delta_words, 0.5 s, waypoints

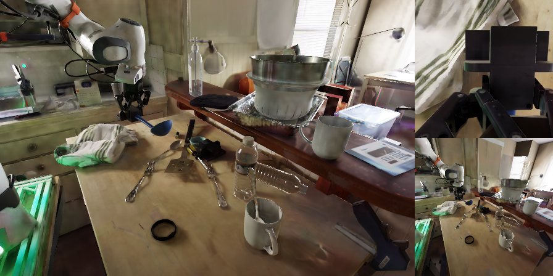R -295 325 858, -17 96 20, 73 -1 68, 46. Camera 474, 1 45 89, 100 -1 0

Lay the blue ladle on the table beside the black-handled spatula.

R left 10 down 24 away 203 tipnear 1 cw 11 tipleft 1 close 40
